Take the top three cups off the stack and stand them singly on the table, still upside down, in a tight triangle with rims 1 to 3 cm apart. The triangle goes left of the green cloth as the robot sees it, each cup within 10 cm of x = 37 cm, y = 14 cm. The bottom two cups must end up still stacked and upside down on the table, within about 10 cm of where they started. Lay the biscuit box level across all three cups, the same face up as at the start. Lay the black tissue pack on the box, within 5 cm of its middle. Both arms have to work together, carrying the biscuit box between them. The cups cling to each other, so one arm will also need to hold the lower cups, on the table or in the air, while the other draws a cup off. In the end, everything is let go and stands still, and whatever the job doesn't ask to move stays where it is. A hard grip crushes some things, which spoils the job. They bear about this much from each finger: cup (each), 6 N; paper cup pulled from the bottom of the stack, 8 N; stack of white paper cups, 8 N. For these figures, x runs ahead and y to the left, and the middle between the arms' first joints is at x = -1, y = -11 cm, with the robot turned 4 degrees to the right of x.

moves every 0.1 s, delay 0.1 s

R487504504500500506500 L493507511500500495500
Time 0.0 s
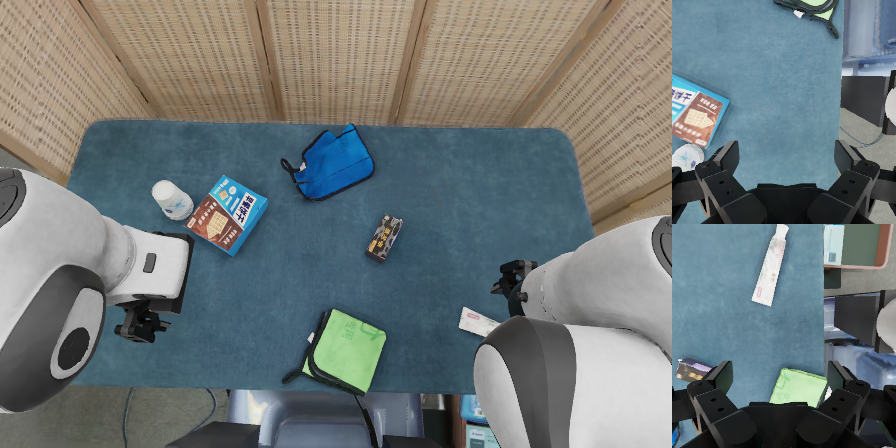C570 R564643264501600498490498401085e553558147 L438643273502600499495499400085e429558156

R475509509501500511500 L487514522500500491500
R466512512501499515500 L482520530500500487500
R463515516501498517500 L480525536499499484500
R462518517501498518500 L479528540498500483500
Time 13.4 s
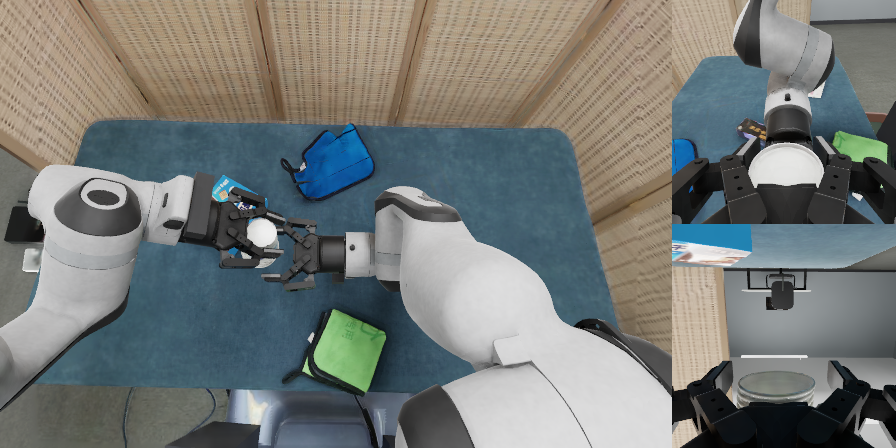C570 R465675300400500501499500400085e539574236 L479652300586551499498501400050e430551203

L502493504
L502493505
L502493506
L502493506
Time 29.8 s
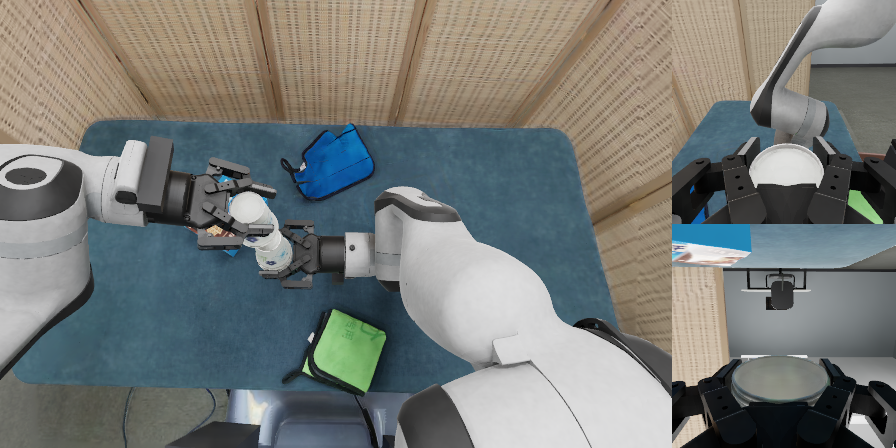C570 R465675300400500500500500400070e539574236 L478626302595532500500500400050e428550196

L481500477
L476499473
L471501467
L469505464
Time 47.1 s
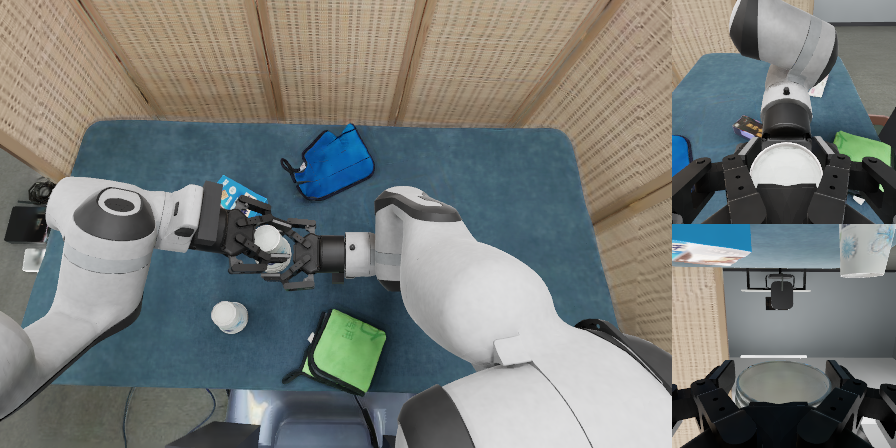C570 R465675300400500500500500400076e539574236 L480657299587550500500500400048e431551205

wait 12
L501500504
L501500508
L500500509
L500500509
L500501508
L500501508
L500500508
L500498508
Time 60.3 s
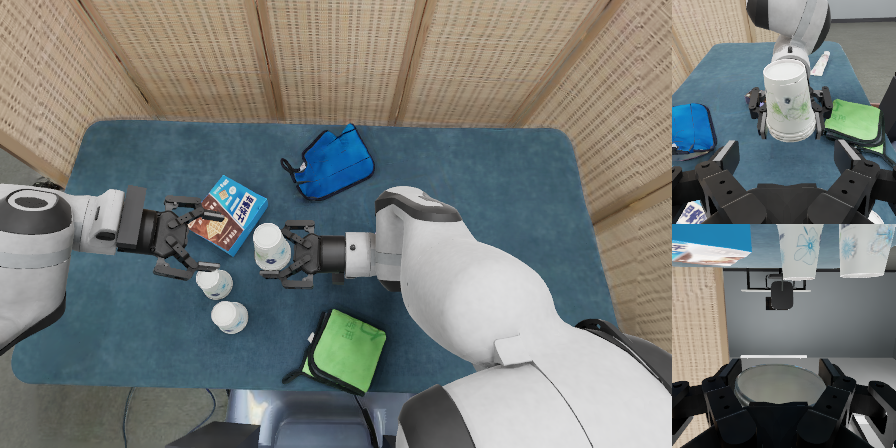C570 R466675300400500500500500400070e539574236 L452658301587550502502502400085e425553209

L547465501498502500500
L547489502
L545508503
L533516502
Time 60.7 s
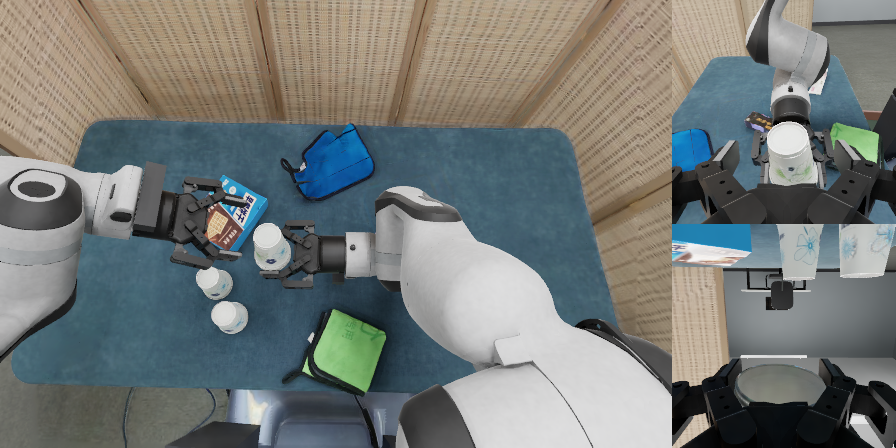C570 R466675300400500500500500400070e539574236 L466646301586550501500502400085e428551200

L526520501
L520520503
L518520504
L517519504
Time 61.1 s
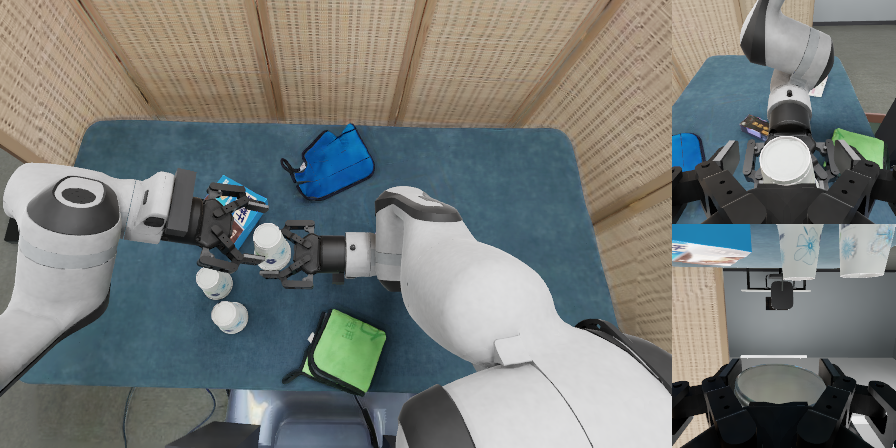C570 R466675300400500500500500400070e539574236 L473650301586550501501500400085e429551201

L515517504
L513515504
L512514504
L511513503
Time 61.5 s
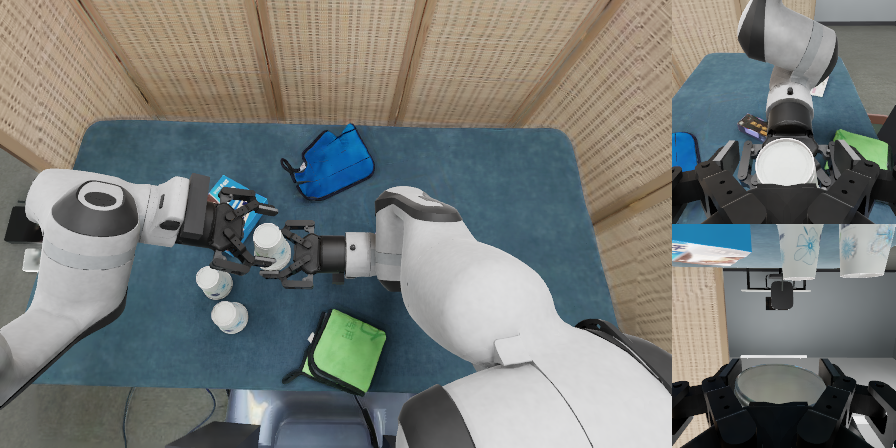C570 R466675300400500500500500400070e539574236 L477654301586550501501499400085e430551204

L511512503
L511512503
L510510503
L508508503
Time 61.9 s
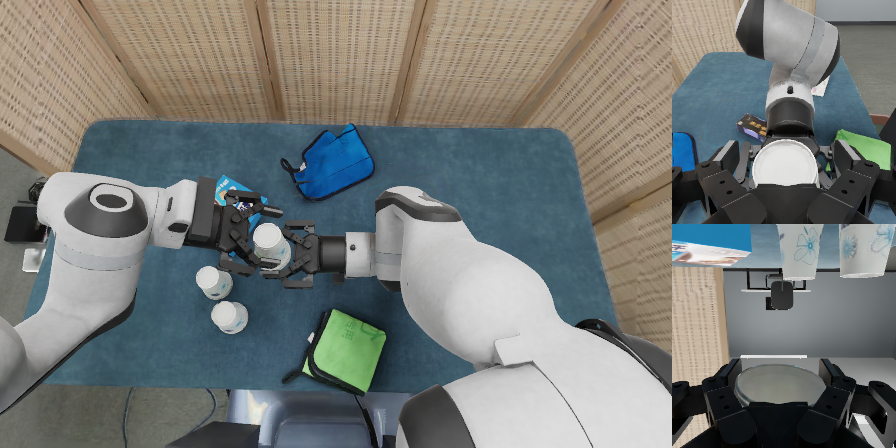C570 R466675300400500500500500400070e539574236 L479656301586550501501499400085e430551205

L506507504
L505506504
L504506504
L504505503
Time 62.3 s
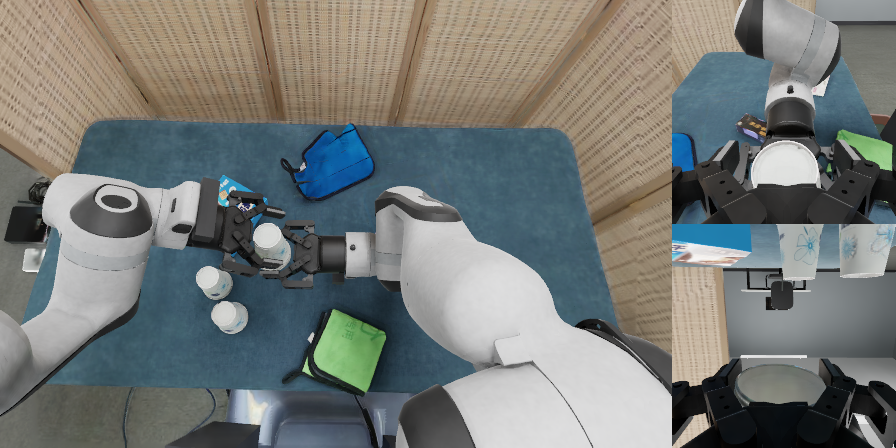C570 R466675300400500500500500400070e539574236 L480657301586550501501500400085e431552206

L502503503
L501501504
L499499504
L499498504
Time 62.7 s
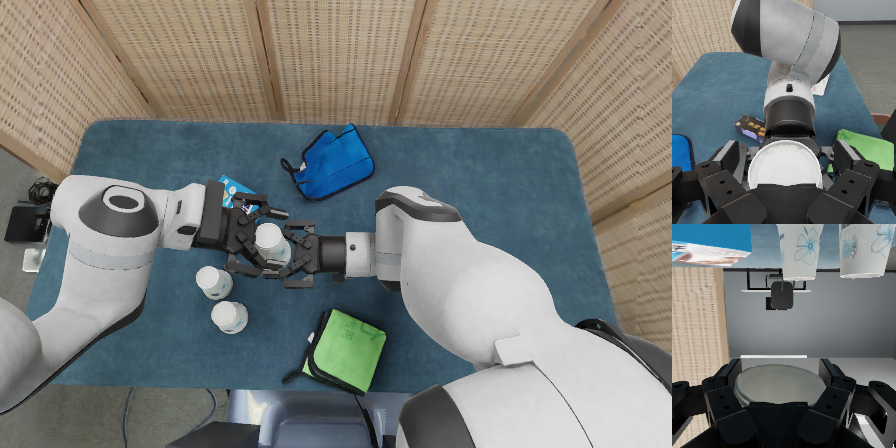C570 R466675300400500500500500400070e539574236 L481658301587550500500500400085e431552207

L499498502
hold
hold
hold
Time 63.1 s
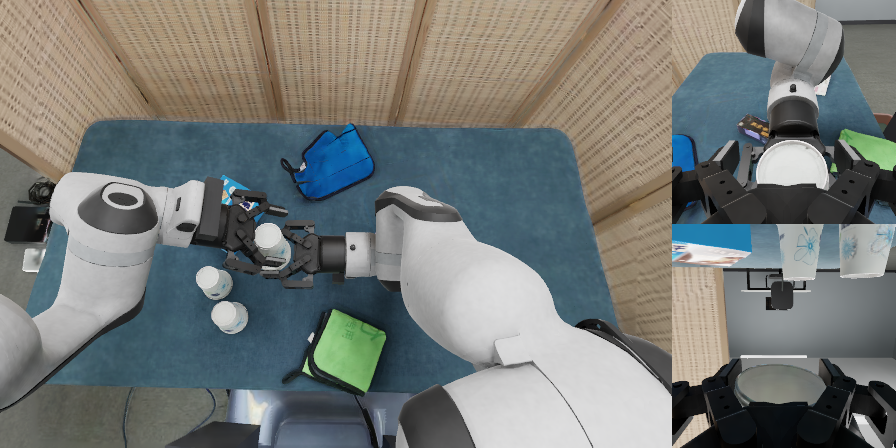C570 R466675300400500500500500400070e539574236 L480658302587550500500501400085e431552208

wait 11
L500499497
L500498496
L500498497
L500498497
L500498497
L500498497
L500498497
L500498497
L500499497
L499499497
L499499498
hold
hold
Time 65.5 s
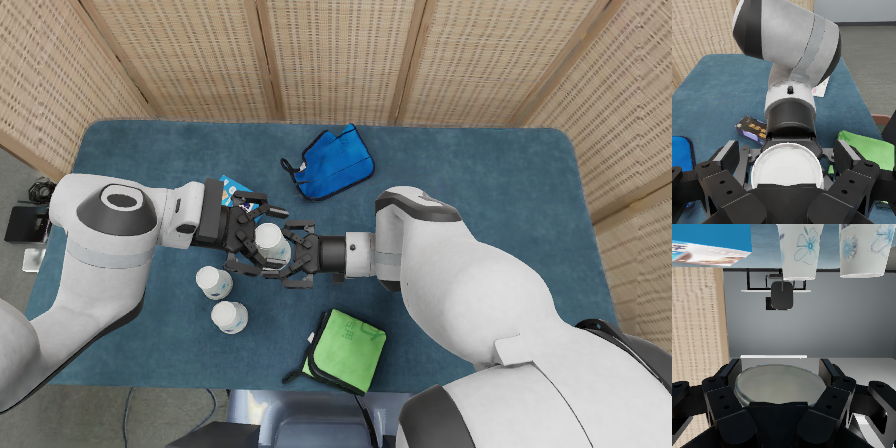C570 R466675300400500500500500400070e539574236 L481657301587550500500500400085e431552207

hold
hold
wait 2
L499502500
L499502500500500501461
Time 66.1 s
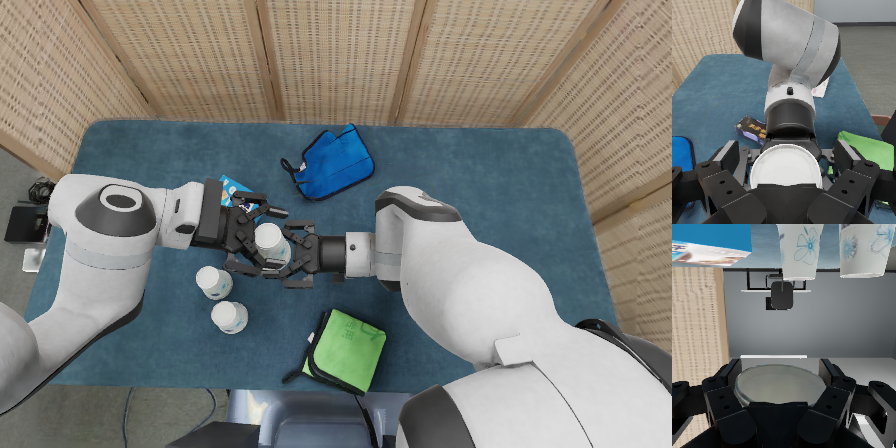C570 R466675300400500500500500400070e539574236 L481657301587550500500500400085e431552207

L500502500500500501461
L500502501500500500465
L500501501500500500475
L500501501500500500485
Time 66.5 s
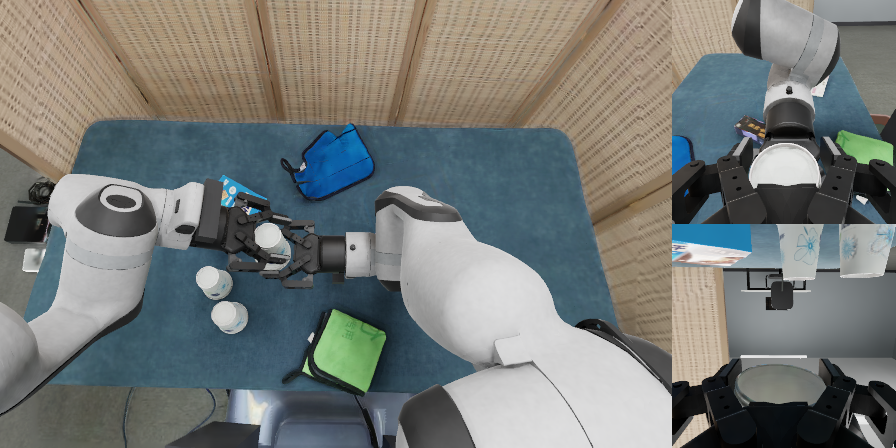C570 R466675300400500500500500400070e539574236 L481657301587550500500500400056e431552207

L500501501500500500495
hold
hold
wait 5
R500500500500500500515
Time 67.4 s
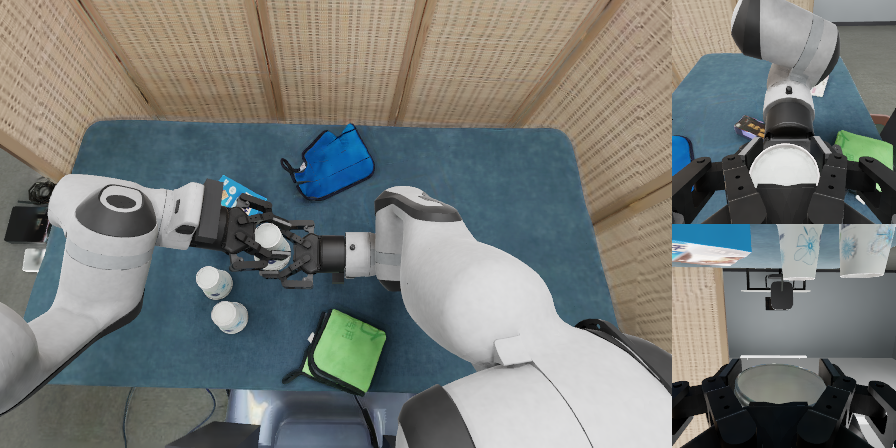C570 R465675300400500500500500400070e539574236 L480657301587550500500500400046e431552207

R500500500500500500515
R500500500500500500512
hold
hold
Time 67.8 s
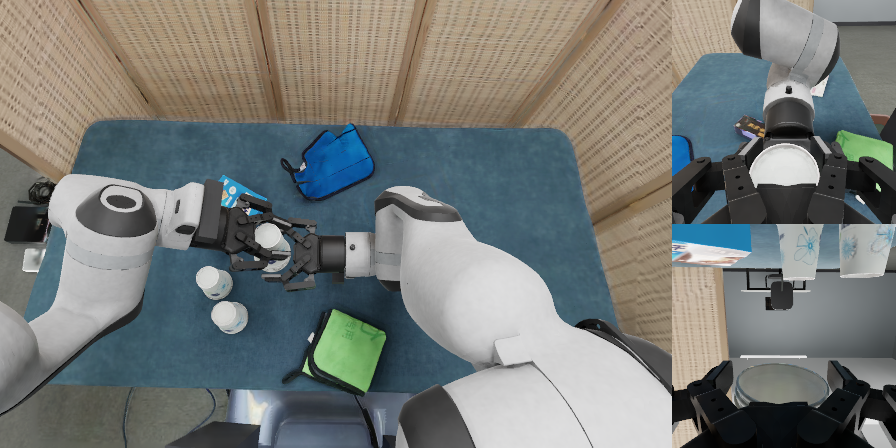C570 R465675300400500500500500400085e539574236 L480657300587550500500500400046e431552207

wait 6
L502499499
L503498496
L504496494
L504496494
L504496494
L504496494
L504496494
L504497495
L502497495
L501498496
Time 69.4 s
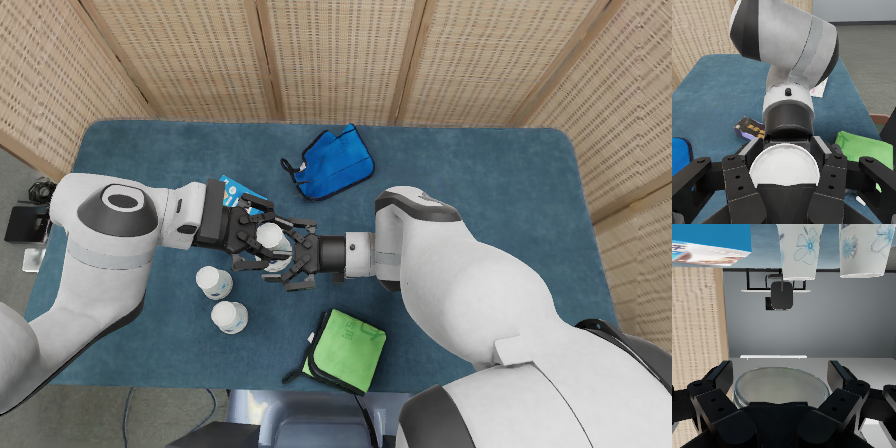C570 R465675300400500500500500400085e539574236 L481657300587550499499500400046e431552206

L500499497
hold
hold
hold
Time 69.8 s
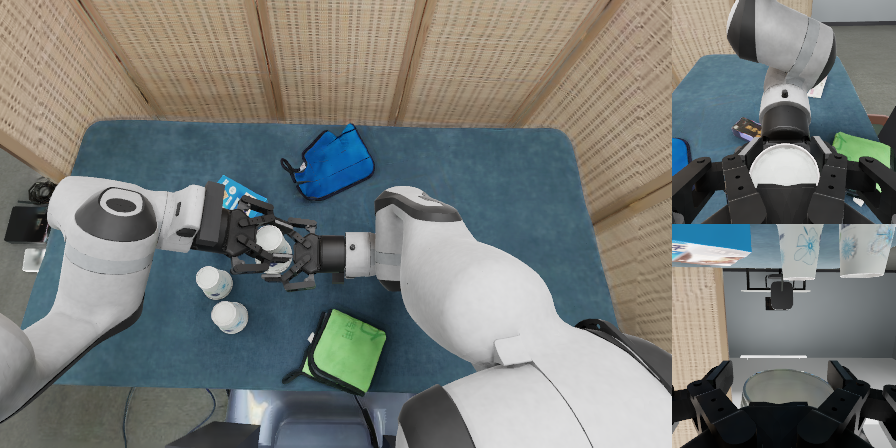C570 R465675300400500500500500400085e539574236 L481656299587550500499500400046e431551205

L501501502
L501501502
hold
hold
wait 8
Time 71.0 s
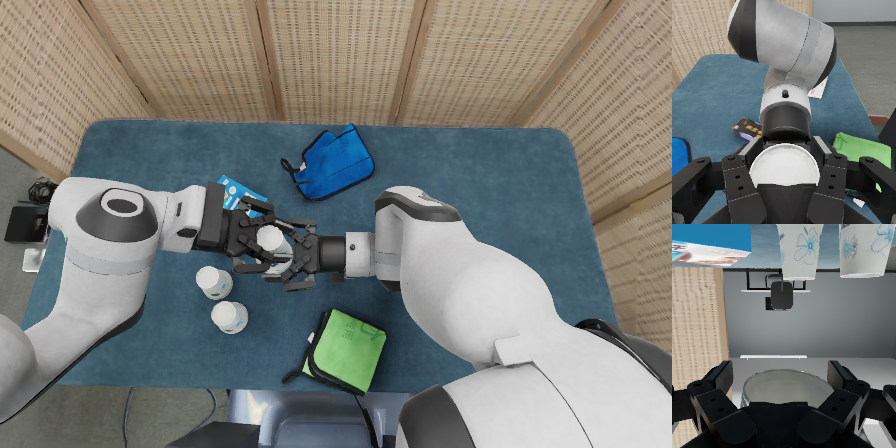C570 R465675300400500500500500400085e539574236 L482656299587550500500500400046e431551205

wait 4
L498499501
L497500500
L497500500
L497500500
L498500499
hold
hold
hold
L499501500
hold
R500500500500500500485
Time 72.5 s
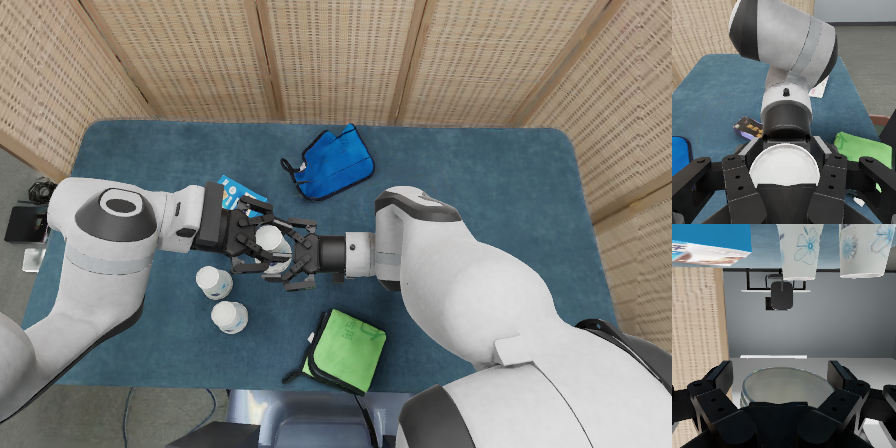C570 R465675300400500500500500400085e539574236 L481657299587550500500500400046e431551205

R500500500500500500485
R500500500500500500488
hold
hold
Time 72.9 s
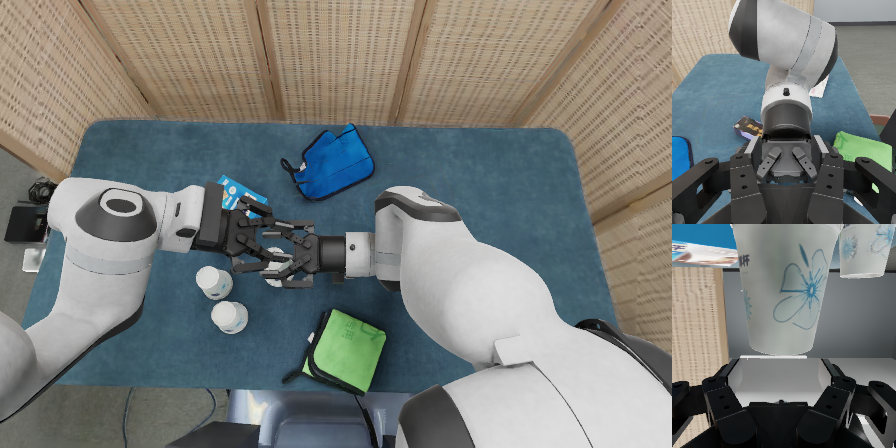C570 R465675300400501500500500400070e539574236 L481657299587550500500500400046e431551205

hold
hold
hold
hold
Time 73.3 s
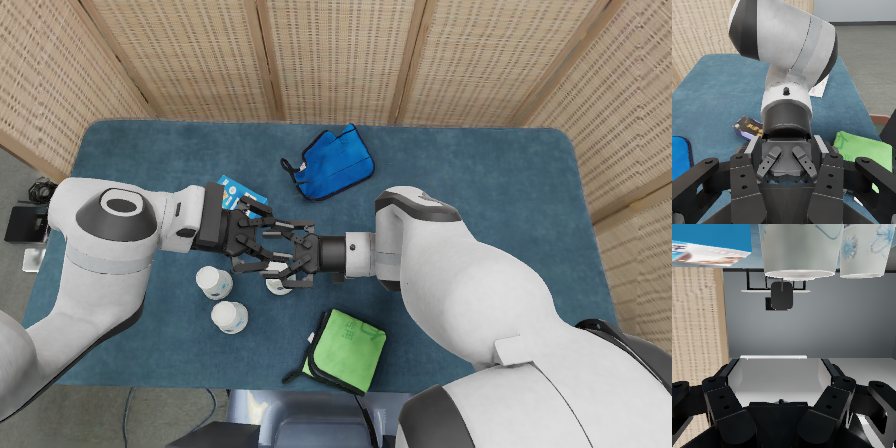C570 R465675300400501500500500400070e539574236 L481657299587550500500500400046e431551205

hold
hold
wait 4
R515500500500500500515
R530500501500500500515
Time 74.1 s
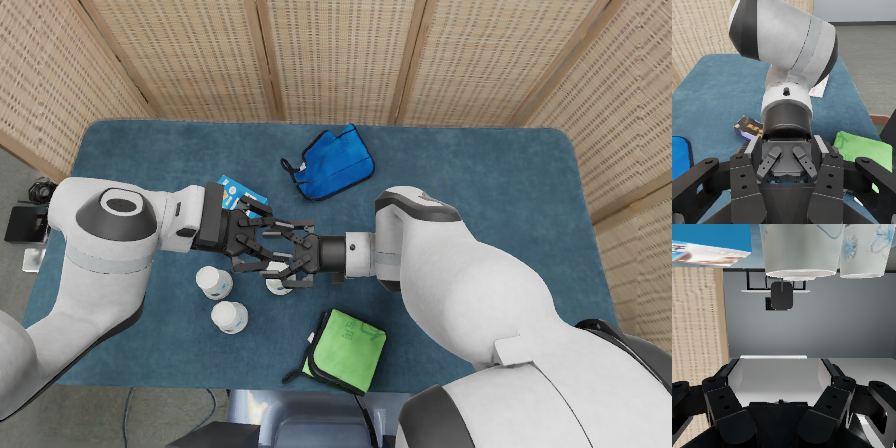C570 R466675300400501500500500400071e539574236 L481657299587550500500500400046e431551205

R533499500500500501512
R542498499 L494512499500500500539
R546498498 L488524498500500500539
R545498496 L485531498500500500536
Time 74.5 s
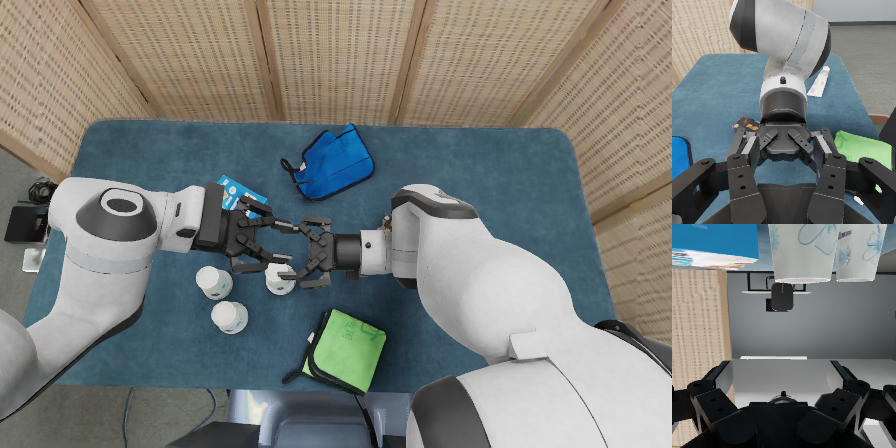C570 R475676301400501500500500400085e542574237 L481658299587550500500500400054e431552206

R532498496 L482539496499500500526
R518498495 L481543495499500500517
R505498494 L482542495500500500507
R500498493 L482543496
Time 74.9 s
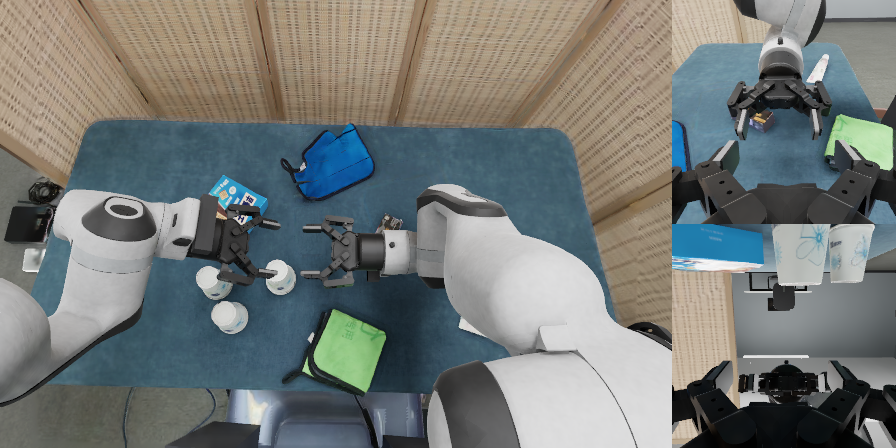C570 R484676302400501501499499400085e546574238 L475669299586551499499500400085e430553213

R499498493 L483544497
R499499494 L485541498
R500499496 L493543500
R501498498 L501543503
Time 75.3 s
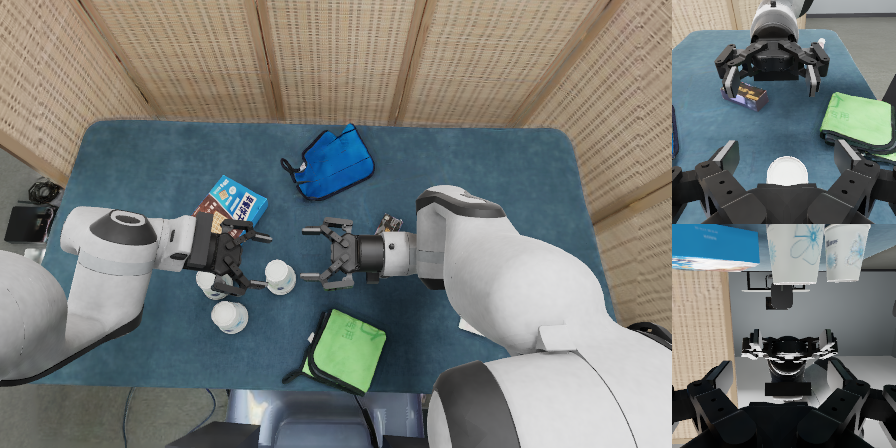C570 R484676300400500500500499400085e546574238 L469681296586551498498499400085e430557222

R502498500 L507542504
R502497501 L507532505
R502498501 L513526506
R501498501 L516520507
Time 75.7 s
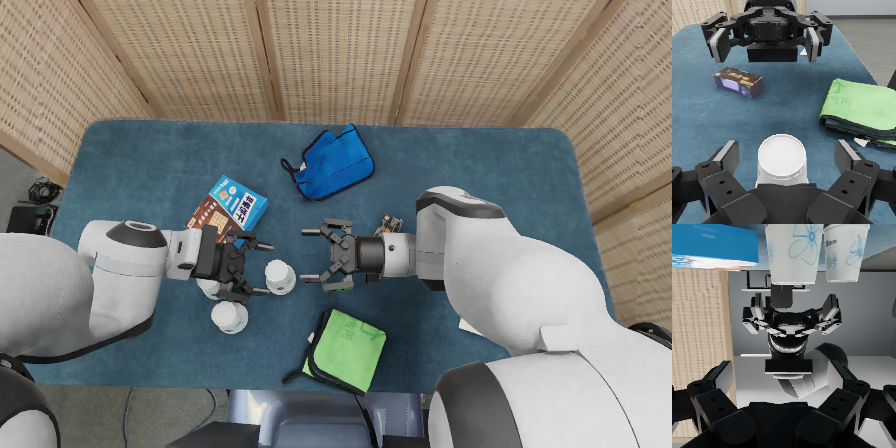C570 R484675300400500500500500400085e546573237 L470692295587549497498499400085e430561231

L518517507501497501500
L517516506501497502500
L515515505501498502500
L513514505501498503500
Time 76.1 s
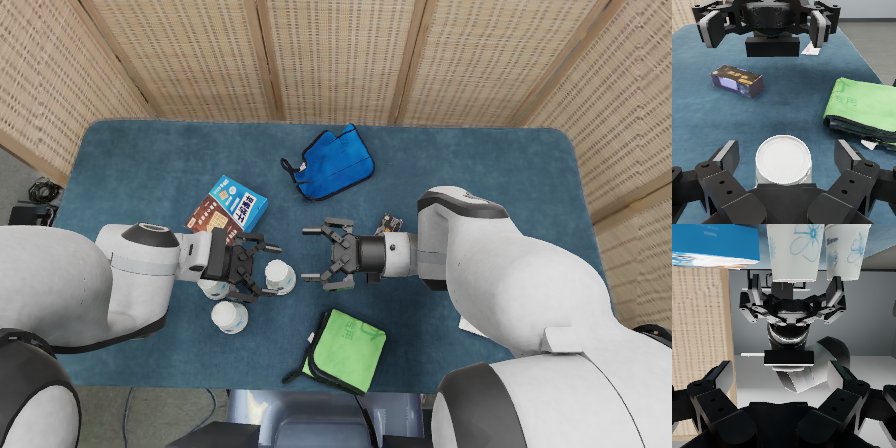C570 R484675300400500500500500400085e546573237 L474696295588548498498499400085e431563235

L511513505501498503500
L511513505501497503500
L511512505501497503500
L510511504501498503500
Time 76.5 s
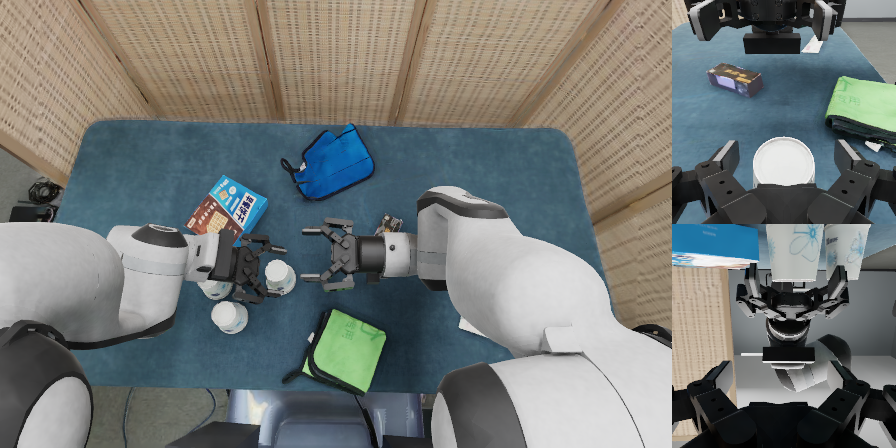C570 R484675300400500500500500400085e546573237 L476698295588548497498499400085e432565237

L508509504501498503500
L506508504502498502500
L504506505502497502500
L504506504501497503500
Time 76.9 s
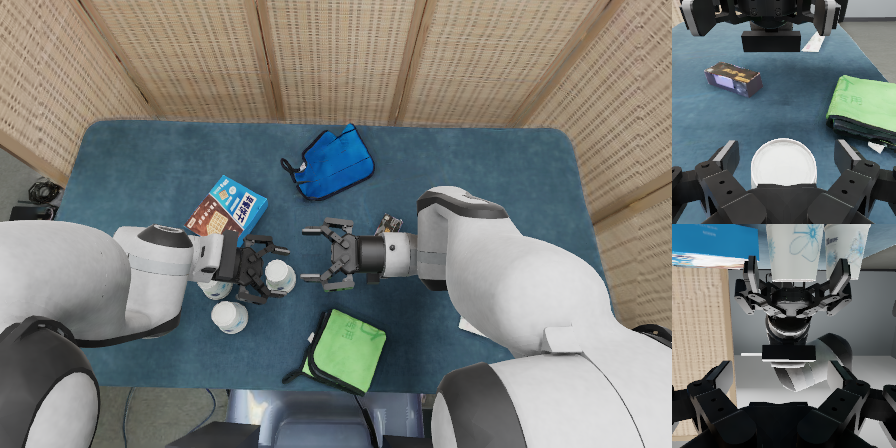C570 R484675300400500500500500400085e546573237 L477699295588548497497499400085e432565238

L504505504501497503500
L504505504501498503500
L504504502
L503503501
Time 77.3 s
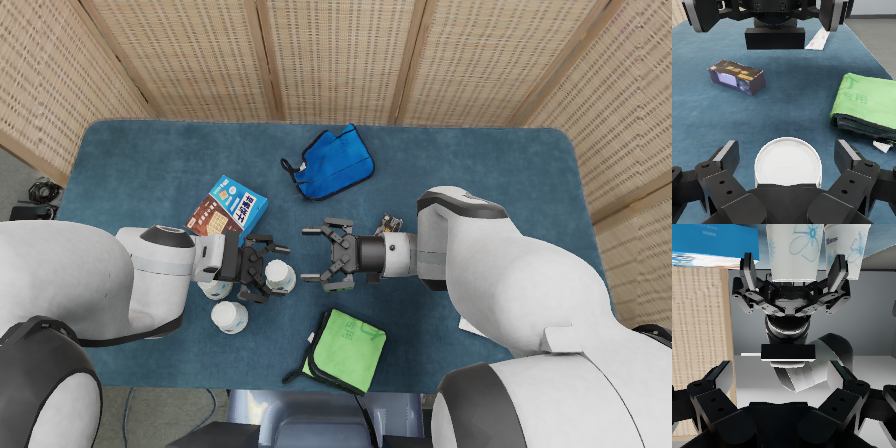C570 R484675300400500500500500400085e546573237 L478700296587549499499500400085e433565238

hold
hold
hold
hold
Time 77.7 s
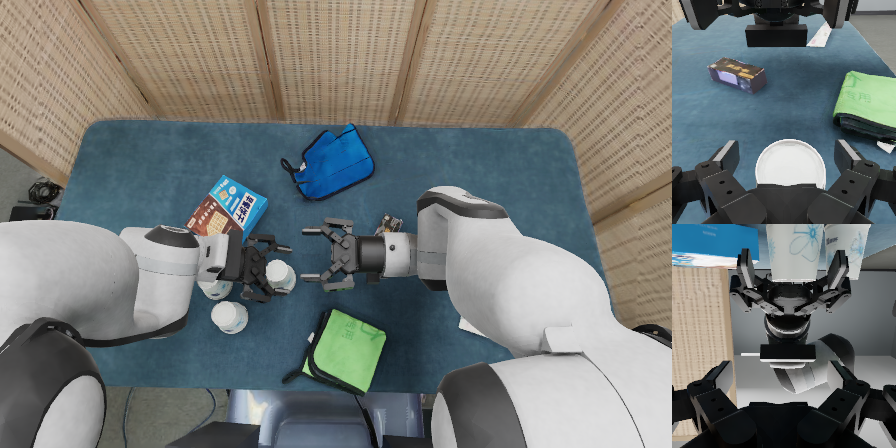C570 R484675300400500500500500400085e546573237 L479701296586550499499500400085e433565238

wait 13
L501500499
L502500499
L502500499
L502500499
L502500500
L502500500
L502500500
L502500500
L502500500
L502500500
hold
hold
hold
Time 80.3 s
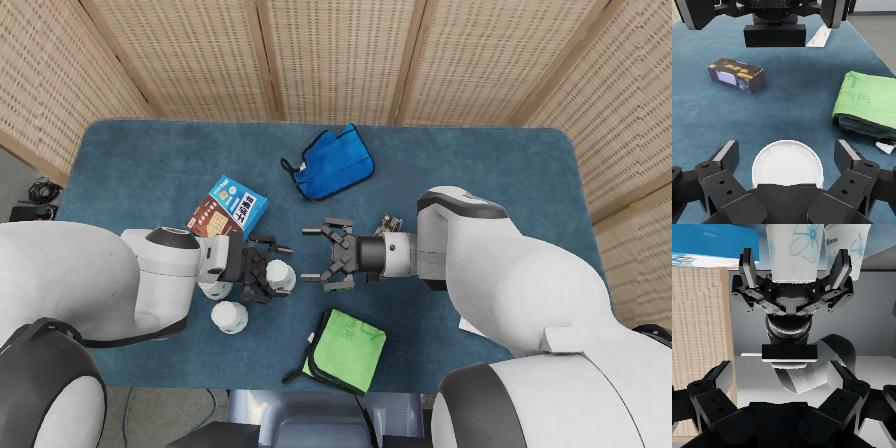C570 R484675300400500500500500400085e546573237 L479701296587550499499500400085e434565238

hold
hold
L501500500
L502500500
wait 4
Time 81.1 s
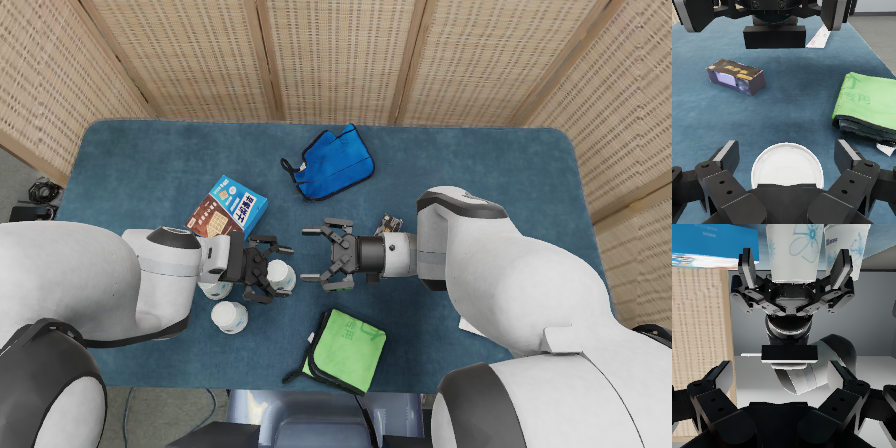C570 R484675300400500500500500400085e546573237 L479701296587550499499500400085e434565238

hold
L499501500
L498501500
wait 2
L499500500500500500461
L499500500500500500461
L499500500500500500465
L499500500500500500475
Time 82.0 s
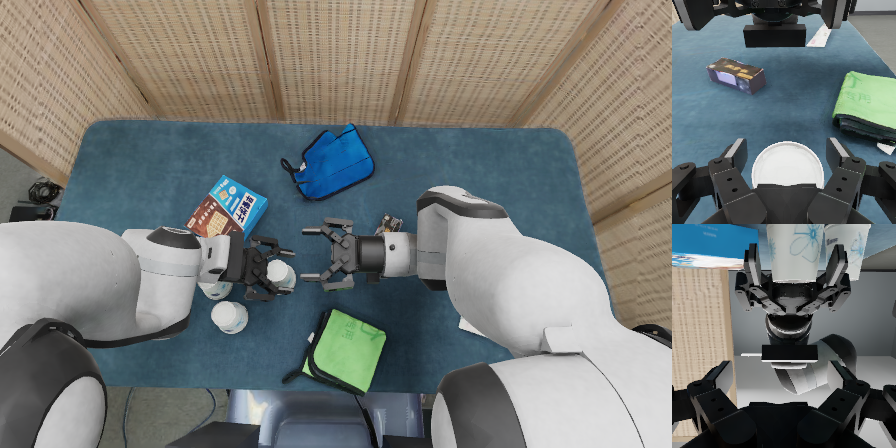C570 R484675300400500500500500400085e546573237 L479701296586550500499500400066e434565238

L499500500500500500485
L499500500500500500495
hold
hold
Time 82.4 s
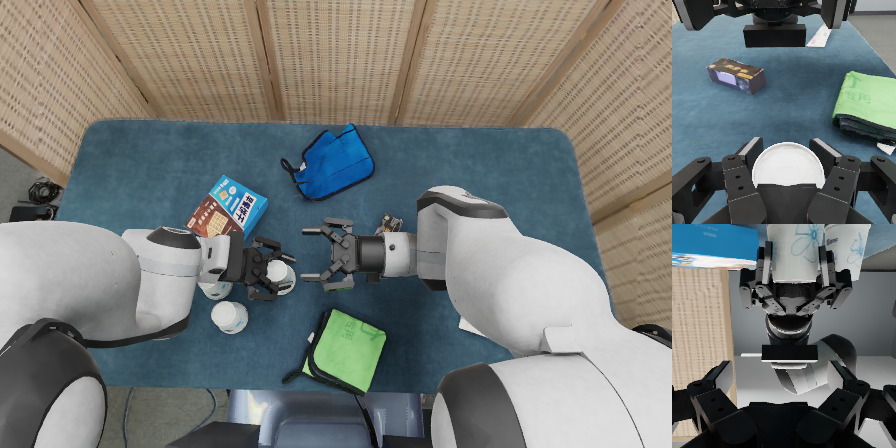C570 R484675300400500500500500400085e546573237 L479701296586550500499500400046e434565237

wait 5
L500491500
L500481500
L500462500
L500445499
L500430497
L501420495
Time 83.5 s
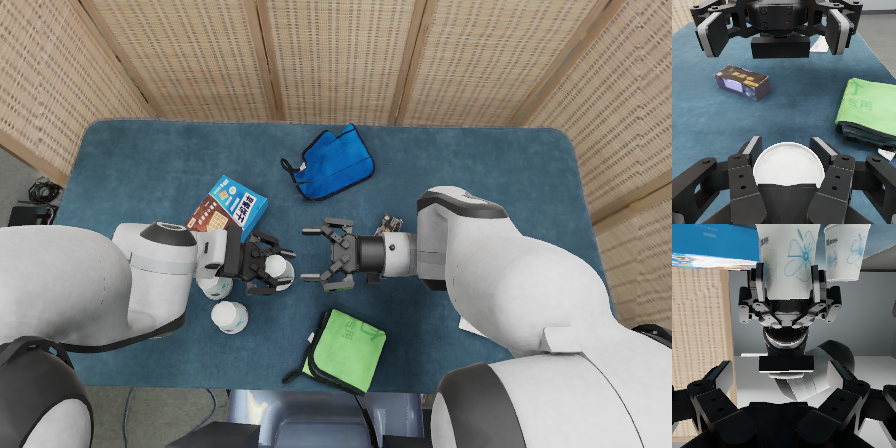C570 R484675300400500500500500400085e546573237 L479694298586551501500501400046e433562233

L501416492
L501416490
L502418489
L503421488
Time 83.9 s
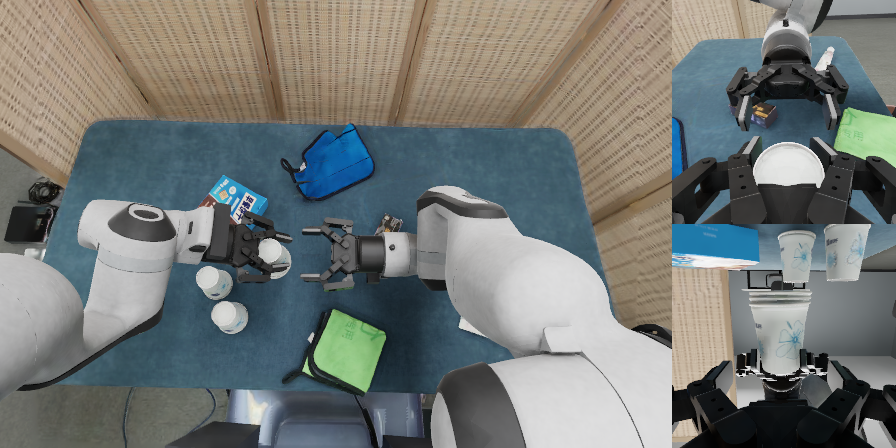C570 R484675300400500500500500400085e546573237 L479672300586550501500502400046e432555217

L515437491
L525453493
L532469494497501500500
L534485495497501500500
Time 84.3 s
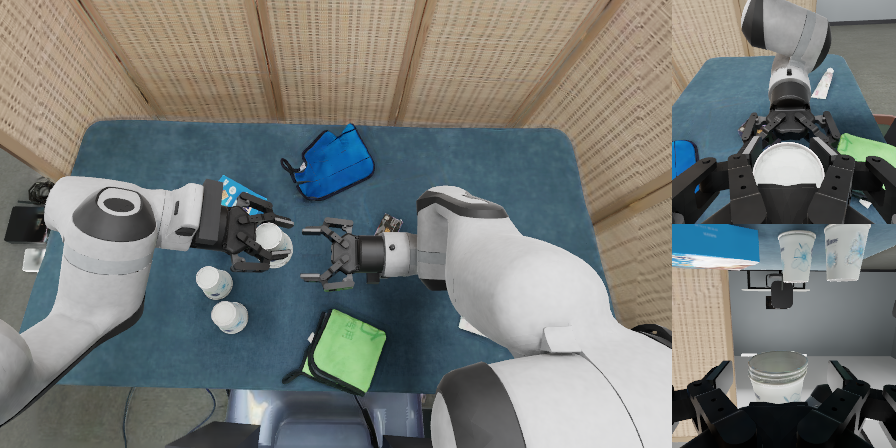C570 R484675300400500500500500400085e546573237 L483654300587550502500503400046e431551203

L531494499
L526499503
L521501505
L518502506
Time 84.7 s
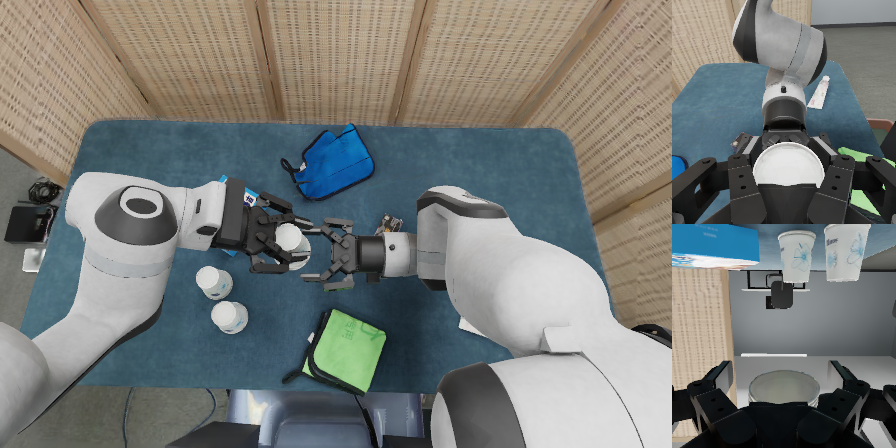C570 R484675300400500500500500400085e546573237 L491652299587549500499502400046e432551202

L515502506
L515501507
L515500508
L515500508
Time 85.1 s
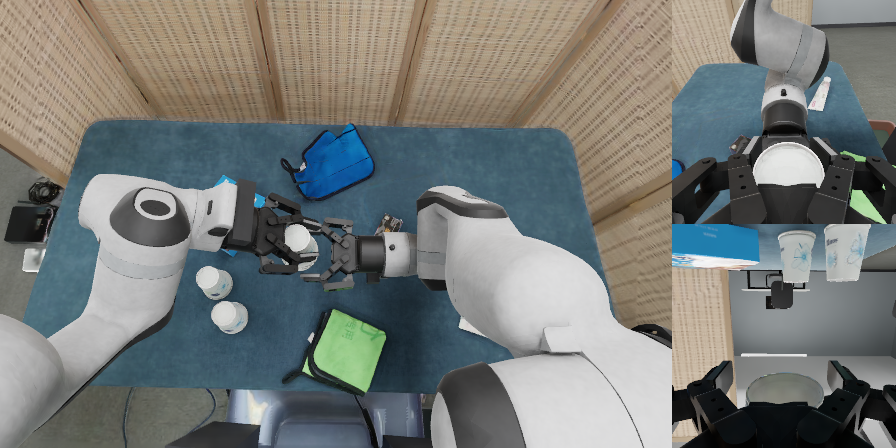C570 R484675300400500500500500400085e546573237 L494653299587549500499502400046e433551202

L514500508
L511500507
L509499507
L507499506
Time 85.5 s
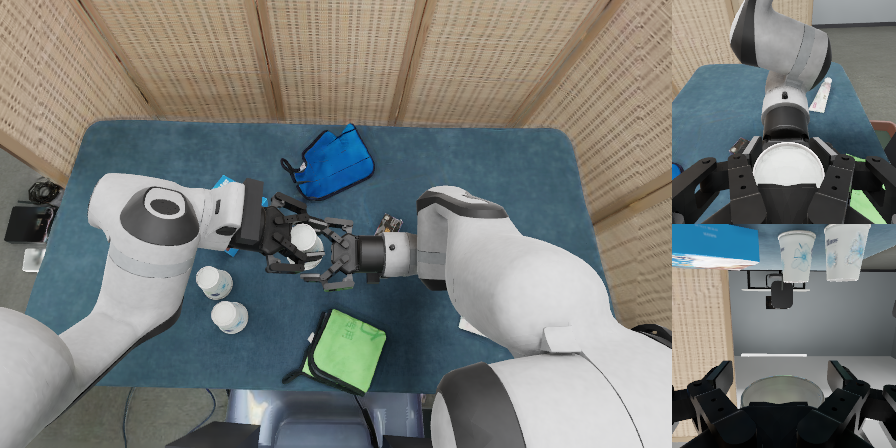C570 R484675300400500500500500400085e546573237 L497653299587549500499502400046e433551203

L506498506
L506498506
L506498506
L505499505
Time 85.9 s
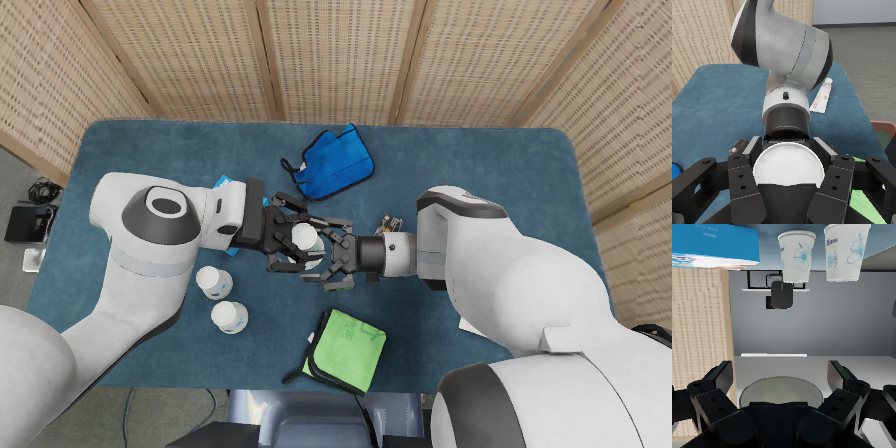C570 R484675300400500500500500400085e546573237 L497653300587549500499501400046e433551204

L503500503
L501500502
hold
hold
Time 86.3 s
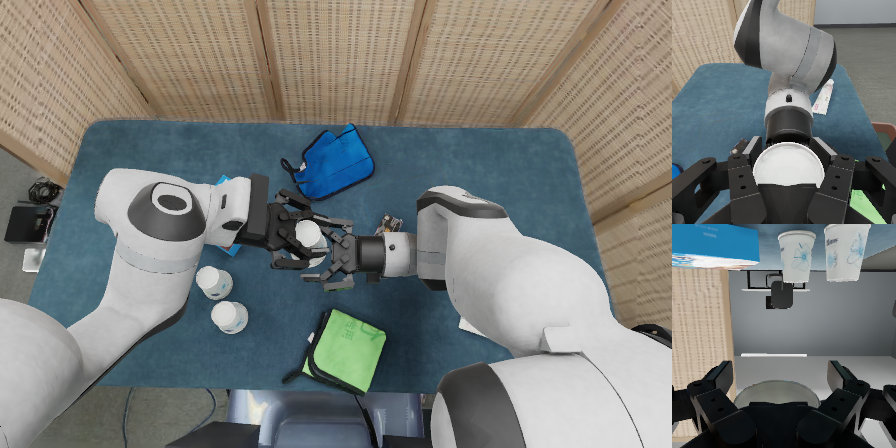C570 R484675300400500500500500400085e546573237 L498653301587550500500500400046e434551204

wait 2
L499504499
L499508499
L499511499
L499512499
L499513499
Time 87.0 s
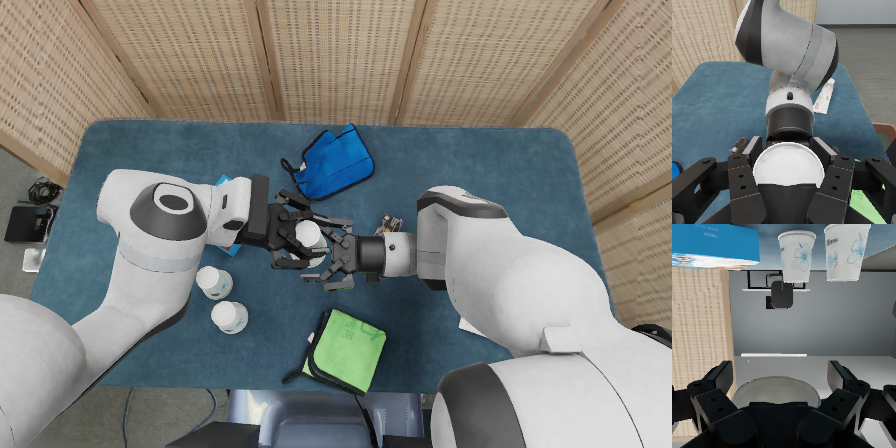C570 R484675300400500500500500400085e546573237 L498654301587550500501499400046e434552206

L500512499
L500511499
L500508499
L500505499
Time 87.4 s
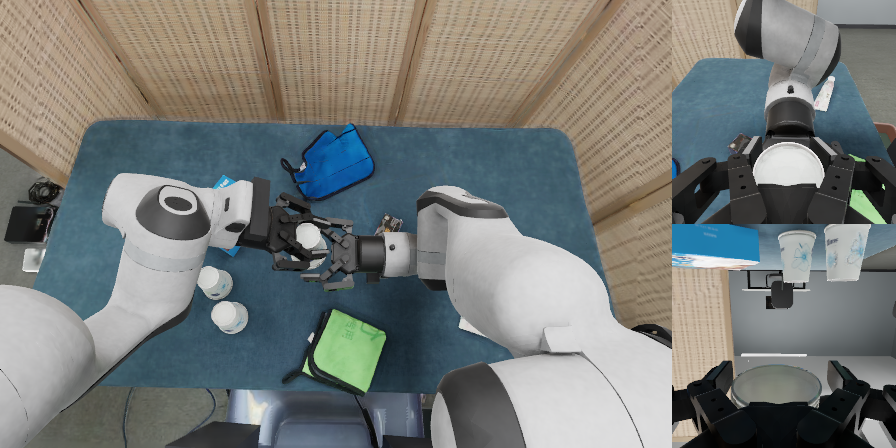C570 R484675300400500500500500400085e546573237 L498657301587550500501498400046e434552208

L500503499
hold
hold
hold
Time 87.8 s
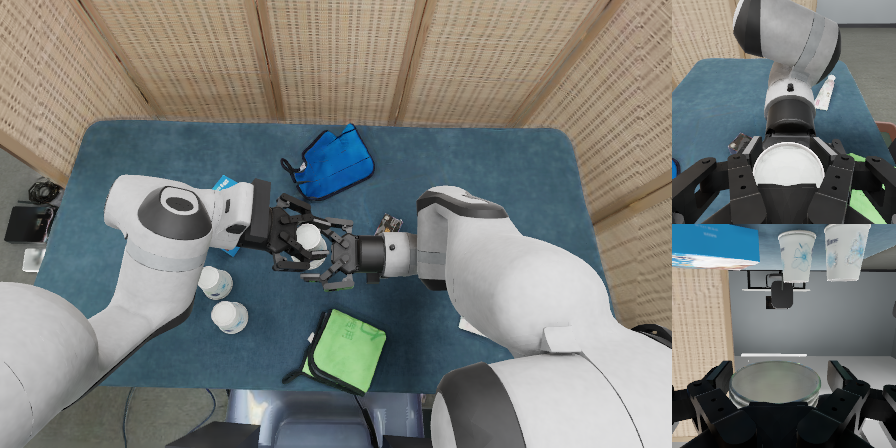C570 R484675300400500500500500400085e546573237 L498658301587550500500499400046e434552208

hold
hold
hold
hold
